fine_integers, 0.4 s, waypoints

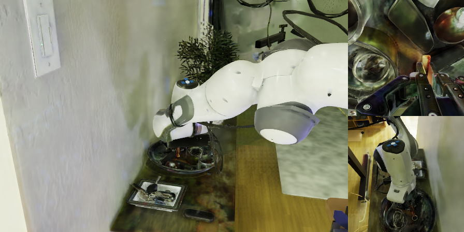R 593 -586 53, 16 -39 -91, 94 34 1, 10. Camera 405 508 622, 17 -92 -36, -98 -18 0
59268,-58575,5267,15869,22539,-3369,974

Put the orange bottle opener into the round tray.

59573,-58159,4137,15980,22639,-3542,31
